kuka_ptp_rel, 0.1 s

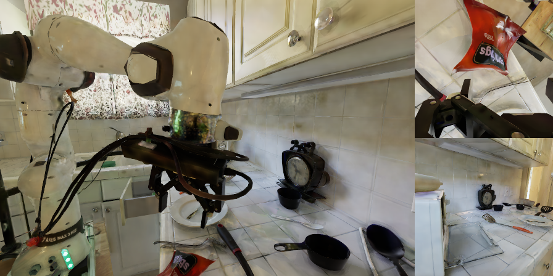R joints -4 0 -56 -111 1 101 -97, 257 -441 159, -8 15 -98, -60 78 17, 87. Camera 130 -728 368, 55 82 -15, 83 -56 -2

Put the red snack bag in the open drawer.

PTP_REL {A1 -0.17, A2 0.44, A3 0.00, A4 0.37, A5 0.11, A6 -0.27, A7 -0.28}
